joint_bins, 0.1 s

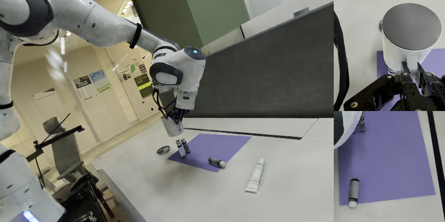R joints -25 37 10 -105 44 117 43, 594 -11 187, 0 71 -70, 100 0 -1, 15. Camera 180 -693 407, 48 86 -19, 77 -51 -39

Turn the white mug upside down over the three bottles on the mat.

128 130 128 129 128 129 127 0
